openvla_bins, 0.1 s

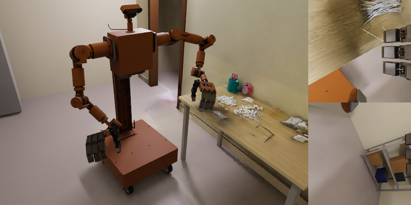R -259 313 1470, 46 89 4, 71 -39 59, 114, tips -129 -30 147, -226 -162 111, -205 -196 107, -176 -221 95. L 347 -1 1921, -31 74 60, 66 62 -42, 69, tips -134 54 133, -162 132 129, -137 160 129, -111 184 117. Base. Camera 987, 0 -88 -47

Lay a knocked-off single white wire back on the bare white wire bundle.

128 128 128 128 128 128 255 128 128 128 128 128 128 128 128 128 128 128 128 131 130 131 128 134 125 143 128 128 128 128 128 128 128 128 128 128 128 128 128 128 128
